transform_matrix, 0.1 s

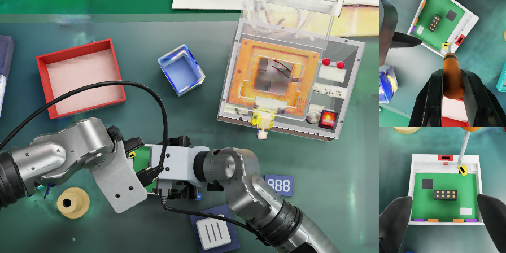R 219 29 46, 2 73 -68, 100 -3 -1, 64. L 237 86 121, 1 -10 -99, -47 88 -9, 17. Camera 169 -15 859, 15 -2 -99, -1 -100 1
right matrix: 0.034 0.999 0.016 0.219 0.678 -0.034 0.735 0.029 0.735 -0.014 -0.678 0.046; gripper: 0.064
left matrix: -0.883 -0.470 0.007 0.237 -0.468 0.878 -0.100 0.086 0.041 -0.092 -0.995 0.121; gripper: 0.017

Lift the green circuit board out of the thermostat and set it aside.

right matrix: 0.027 0.999 0.022 0.220 0.677 -0.034 0.735 0.032 0.735 -0.005 -0.678 0.041; gripper: 0.038
left matrix: -0.882 -0.471 -0.001 0.239 -0.469 0.878 -0.100 0.086 0.048 -0.088 -0.995 0.118; gripper: 0.000
